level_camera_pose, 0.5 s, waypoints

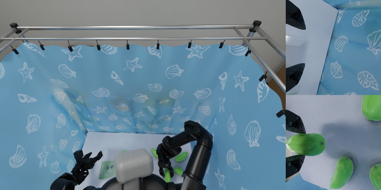R 155 1227 206, 23 82 -53, 94 -33 -12, 48. L -397 1110 359, 11 62 77, 97 -23 5, 79. Camera 1313, -2 77 64, 100 3 0
R539807302523582447594467488048 L401778340511562577597477505079

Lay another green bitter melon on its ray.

R543821300522581446593466486025 L401777340510563577597478505080
